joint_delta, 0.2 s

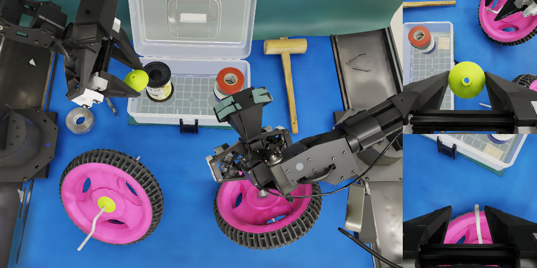R joints 26 5 8 -32 81 100, -66 -90 206, 48 19 -86, 39 -92 1, 41. L joints 5 -23 16 -8 53 12, 11 93 338, -6 -69 -72, -100 9 0, 42. Camera -266 -23 805, 35 1 -93, 0 -100 -1

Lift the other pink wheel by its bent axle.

R513481519521490481499 L500500500500500500493
